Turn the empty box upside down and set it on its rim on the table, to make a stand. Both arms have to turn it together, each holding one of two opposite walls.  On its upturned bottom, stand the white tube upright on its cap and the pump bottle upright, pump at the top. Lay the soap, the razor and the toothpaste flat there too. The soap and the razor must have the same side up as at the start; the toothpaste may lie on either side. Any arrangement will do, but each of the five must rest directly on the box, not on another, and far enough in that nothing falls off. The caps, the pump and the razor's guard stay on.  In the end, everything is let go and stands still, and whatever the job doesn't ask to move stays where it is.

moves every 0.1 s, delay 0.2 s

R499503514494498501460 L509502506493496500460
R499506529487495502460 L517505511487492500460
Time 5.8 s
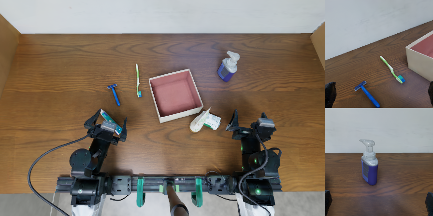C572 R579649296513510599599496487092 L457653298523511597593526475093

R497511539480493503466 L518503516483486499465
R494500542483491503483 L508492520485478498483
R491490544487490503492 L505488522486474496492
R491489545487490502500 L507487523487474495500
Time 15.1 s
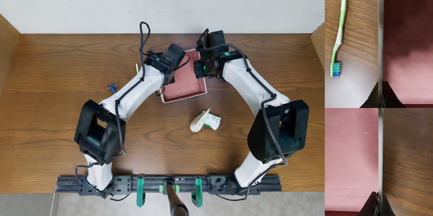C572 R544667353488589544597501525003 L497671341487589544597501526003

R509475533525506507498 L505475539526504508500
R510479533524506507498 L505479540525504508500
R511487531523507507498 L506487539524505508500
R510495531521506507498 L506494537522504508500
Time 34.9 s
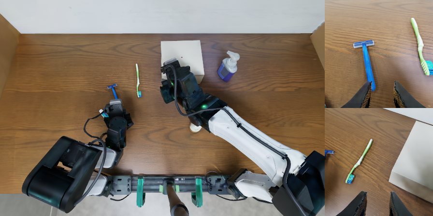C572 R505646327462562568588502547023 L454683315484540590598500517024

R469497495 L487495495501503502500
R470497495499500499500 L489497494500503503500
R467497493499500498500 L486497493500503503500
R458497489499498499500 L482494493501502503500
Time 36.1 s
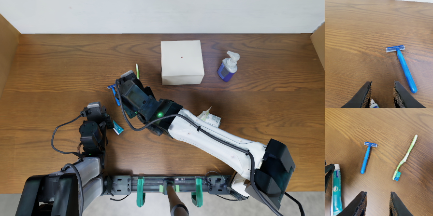C572 R475646312458570557582502557023 L436679311483539590598499519024

R470500485 L491496495501504503500
R473503484499500499500 L492498494500505502500
R472506482499500498500 L488498493500504502500
R466508476499498498500 L484496493501504503500
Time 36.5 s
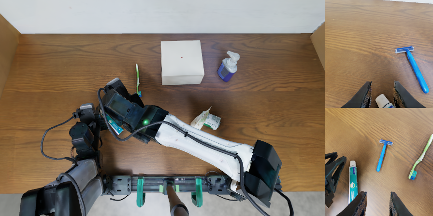C572 R466645305457572554580503560023 L430678309483539590598499519024

R474507482 L492496497501505503500
R479518488499499498500 L493495497501505503500
R481527492499500498500 L488493497501505503500
R478536490499498497500 L482490497502504503500
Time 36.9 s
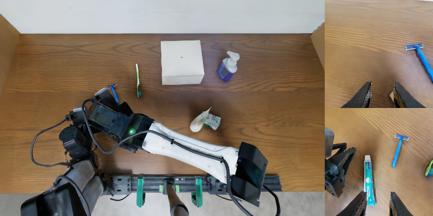C572 R458648297456575550577503564023 L425678307483540590598498519024

R482529491499499497500 L489488502503505504500
R489535496499498496500 L490484505504505505500
R493540501498498497500 L486486503503505505500
R496549501497497496500 L481486501503503504500
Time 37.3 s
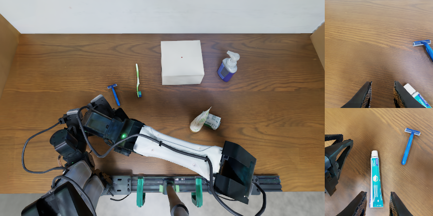C572 R453655294456576548576503565023 L420679304484541590598497519024

R500549499497497493500 L486486503503504505500
R501546500497497493500 L490489503502505504500
R500539502498498495500 L490490503502504504500
R501537503499498495500 L489490503502504504500
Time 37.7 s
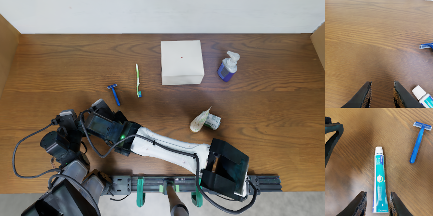C572 R451664294455577546574504567023 L415677303484540590598498519024

R503536503499498494500 L490490503502503504500
R503533502499498494500 L492491503502503504500
R503529502499499495500 L493491504502503504500
R503527502499499496500 L493492504501503504500
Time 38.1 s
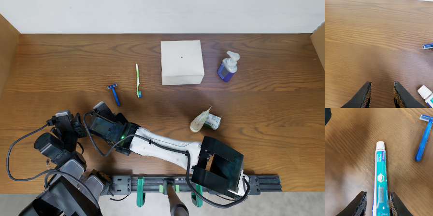C572 R450671294455577544573504568023 L412676302485540590598497518024

R503527503499499496500 L492492504501502504500
R504528503498499495500 L492491503501502504500
R504528503498499495500 L492492503501502504500
R504525502499499495500 L493491504502502504500
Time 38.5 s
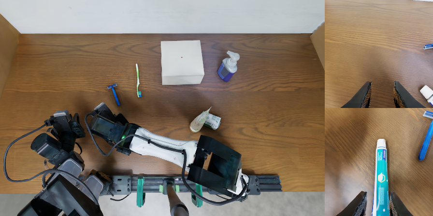C572 R450674294454578543572504569023 L411676302485540590599497517024

R504521502499500496500 L495492505502502504500
R504519501499500496500 L496492504502501504500
R503518502499500496500 L496492504502501504500
R503518502500500496500 L495491504502501504500
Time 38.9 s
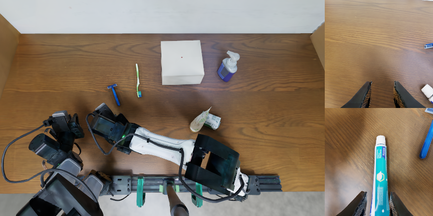C572 R450676294455578543572504569023 L410676301486540590599497517024

R503518502500500496500 L496492504502501504500
R503514502500500497500 L497494503501501503500
R503508502 L499498501
R502502502
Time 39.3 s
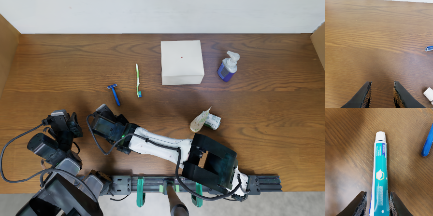C572 R450679294456580542572503570023 L409674302486539591599500516024

hold
hold
hold
R492509506500500500528
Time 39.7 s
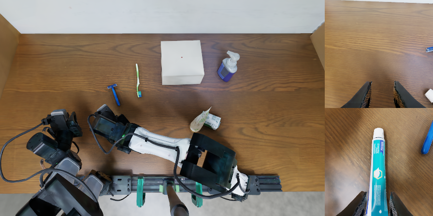C572 R451680295457580542572502570023 L409674303486538591599501515024

R485517511500500500528
R485515511500500500513
R482508512
R479499512502499504500
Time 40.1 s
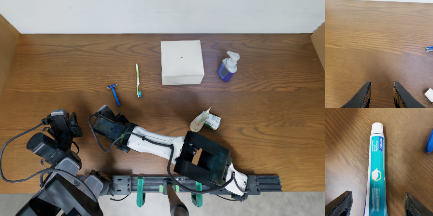C572 R450687296460582541572500570051 L409674302486539591599501515024

R478497512502499505500
R482500511501499504500
R484500509501499503500
R484497508501499504500
